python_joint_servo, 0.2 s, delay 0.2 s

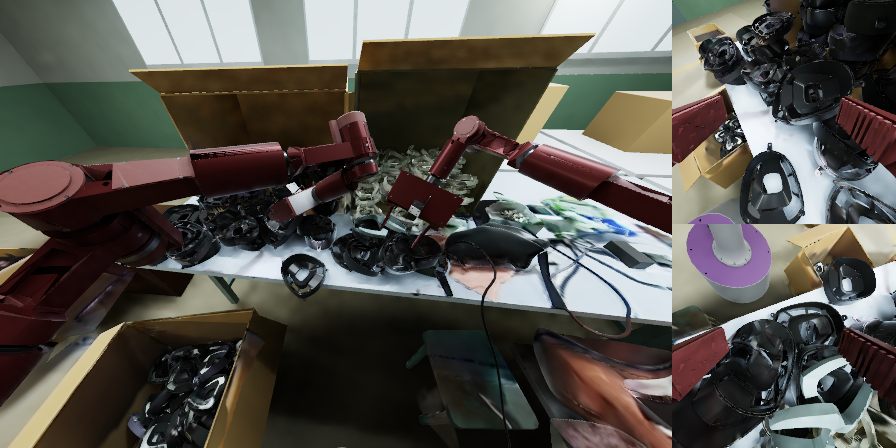R joints 42 73 4 -43 120 98 -121, 701 -167 921, -30 43 -85, 53 82 23, 92. L joints -56 102 14 -53 115 -109 77, 753 154 973, 44 66 -61, 77 -63 -12, 92. Base. Camera 320 0 1305, 74 2 -67, 1 -100 -2
right.servo_j([0.731, 1.274, 0.065, -0.758, 2.093, 1.713, -2.111])
right.gripper.move(0.092)
left.servo_j([-0.970, 1.775, 0.248, -0.928, 2.013, -1.910, 1.349])
left.gripper.move(0.092)
base.move(0.000, 0.000, 0.000)

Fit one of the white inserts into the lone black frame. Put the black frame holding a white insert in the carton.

base.move(0.020, -0.005, 0.002)
